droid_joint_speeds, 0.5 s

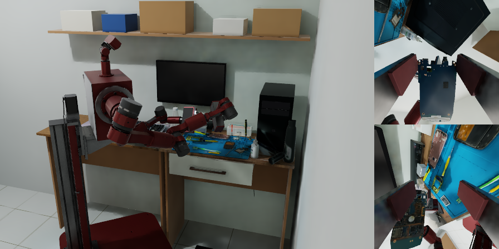R joints 155 -116 -63 -52 9 97 19, 603 35 162, 15 71 -69, -13 -68 -73, 63. L joints -94 -123 87 -110 -53 59 -52, 584 108 166, 69 -71 14, 32 47 83, 55. Camera -252 -1654 848, 35 87 -34, 93 -38 0

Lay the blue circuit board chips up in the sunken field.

[-0.13, -0.17, 0.23, -0.22, 0.19, 0.14, 0.27, 0.32, 0.00, 0.00, 0.00, 0.00, 0.00, 0.00, 0.00, 0.54]
